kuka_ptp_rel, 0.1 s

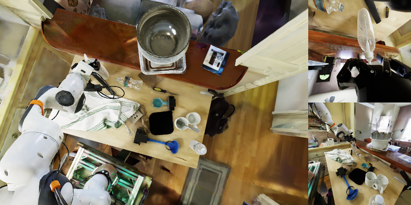R joints 23 15 10 -127 29 191 -28, 630 336 221, 65 36 -67, -48 88 0, 68. Camera 486 -137 989, 10 5 -99, 42 -91 0

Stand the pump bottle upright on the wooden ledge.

PTP_REL {A1 0.01, A2 0.01, A3 0.06, A4 0.01, A5 0.12, A6 0.08, A7 -0.01}
GRIP(26.6)
